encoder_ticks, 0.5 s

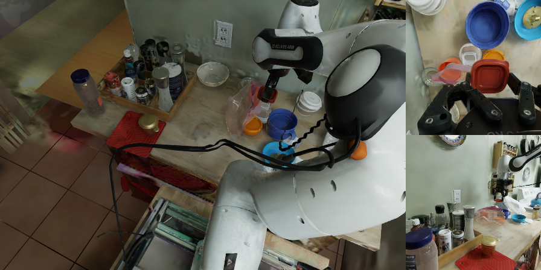R joints -79 33 89 -129 -36 127 -61, 521 71 181, 1 9 -100, -100 -4 -2, 69. Camera -193 -16 878, 53 25 -81, 43 -90 0
1149,2420,3057,576,1636,3493,1353,69

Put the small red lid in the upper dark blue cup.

1125,2430,2984,573,1621,3513,1289,45
